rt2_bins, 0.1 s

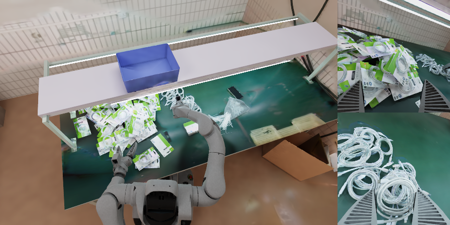R 770 -150 83, 65 -23 -73, 5 -94 34, 83. L 355 257 173, 93 -1 -36, 12 -94 31, 119. Camera -135 -12 1396, 53 0 -85, 3 -100 2

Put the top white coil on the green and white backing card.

0 108 140 127 133 134 128 90 128 128 128 128 128 128 2
